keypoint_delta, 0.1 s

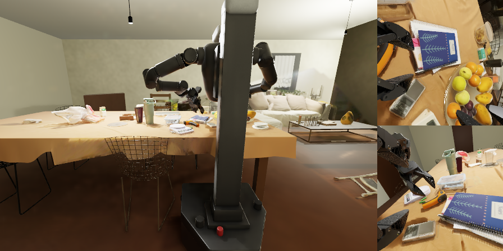R 234 157 1470, -87 45 -22, 48 87 -12, 92. L 96 241 1444, 32 70 64, 85 9 -52, 56. Camera 355, 0 24 97, 100 0 0

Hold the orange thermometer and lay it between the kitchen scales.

R500500500500500500500500500 L480484520508510475490545456
